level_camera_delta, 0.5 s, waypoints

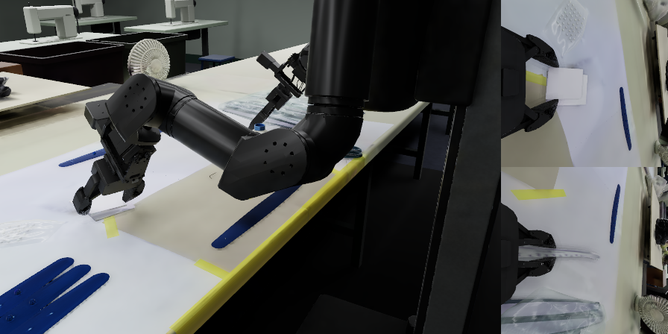R 6 439 1369, -60 77 21, 34 1 94, 21. L -311 448 842, -42 78 47, 76 1 65, 81. Camera 461, 0 39 92, 100 0 0

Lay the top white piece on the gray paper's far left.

R436484407501441501484 L620492493502463501485
